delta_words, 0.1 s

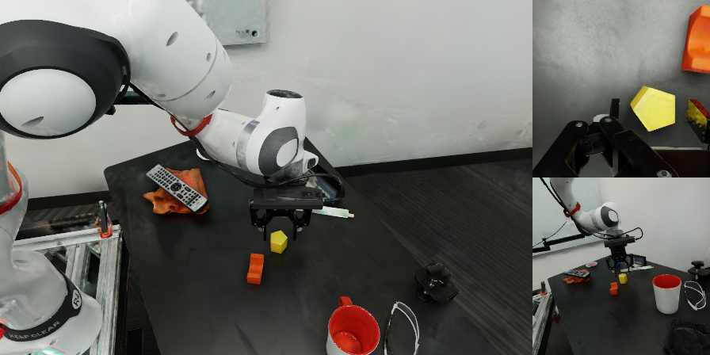R 32 739 489, -1 96 -28, -100 -1 -1, 65. Camera 784, 0 74 67, 100 0 0

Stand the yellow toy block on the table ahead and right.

R down 21 near 1 tipaway 2 ccw 1 open 1
